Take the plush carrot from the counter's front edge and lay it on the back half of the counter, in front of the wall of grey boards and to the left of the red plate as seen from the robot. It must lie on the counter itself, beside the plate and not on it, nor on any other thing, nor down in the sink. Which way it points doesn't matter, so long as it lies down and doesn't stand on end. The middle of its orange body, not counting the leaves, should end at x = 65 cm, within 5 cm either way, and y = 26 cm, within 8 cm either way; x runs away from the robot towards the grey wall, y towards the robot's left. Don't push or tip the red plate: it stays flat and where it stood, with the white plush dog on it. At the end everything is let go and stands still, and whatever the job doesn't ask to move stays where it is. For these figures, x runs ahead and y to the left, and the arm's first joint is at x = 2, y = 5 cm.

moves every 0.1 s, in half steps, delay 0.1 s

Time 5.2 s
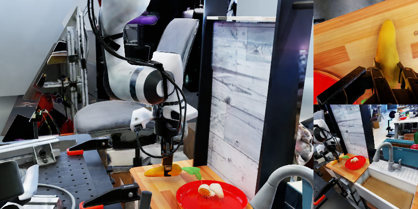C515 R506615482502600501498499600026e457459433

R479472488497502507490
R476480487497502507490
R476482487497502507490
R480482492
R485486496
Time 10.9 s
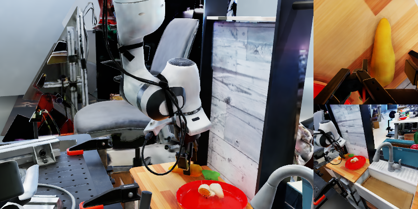C515 R523614490512596527536470588062e464466425

R417364436500500503525
R397360429501500504515
R391380430501500504505
R392398435
R418432451
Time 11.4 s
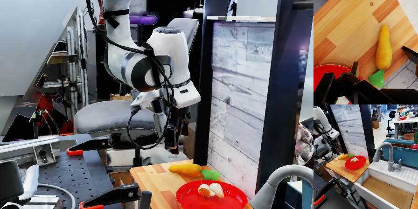C515 R513594482513596527536470589088e458446419

R442460468
R464478481
R479488491
R485492496
R486492498
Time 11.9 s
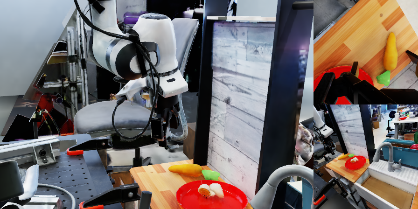C515 R506588477512596526536472589088e453437416

R489492498
R493494497
R498496497
hold
hold
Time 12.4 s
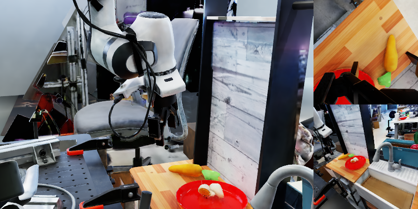C515 R504587477511596527537471588088e453436414

hold
hold
hold
hold
hold
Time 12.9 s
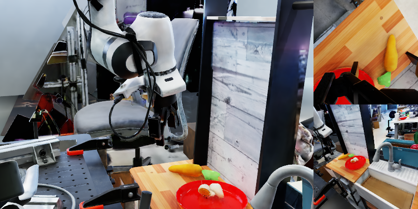C515 R504587477511596527536471588088e453436414

hold
hold
hold
hold
hold
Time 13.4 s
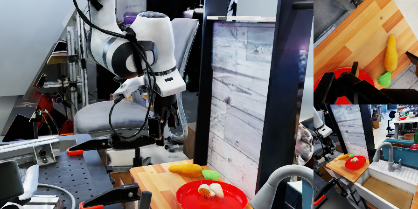C515 R504587477511596527536471588088e453436414

hold
hold
hold
hold
hold
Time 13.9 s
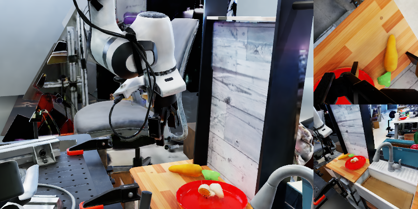C515 R504587477511596527536471588088e453436414

done
